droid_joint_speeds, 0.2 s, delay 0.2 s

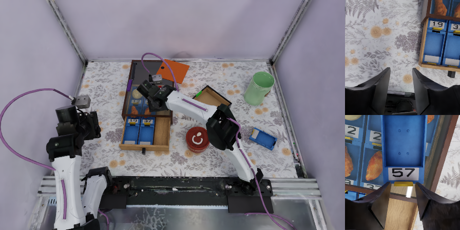R joints 53 130 115 -47 24 36, 358 87 112, 60 10 -80, 18 -98 1, 43. L joints 11 40 53 -59 5 4, 184 335 220, 71 6 -71, 10 -100 1, 38. Camera -174 -3 966, 49 3 -87, 1 -100 -2

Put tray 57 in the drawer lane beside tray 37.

[0.00, -0.02, 0.18, -0.19, 0.00, 0.00, 1.00, 0.00, 0.00, 0.00, 0.00, 0.00, 0.00, 0.56]
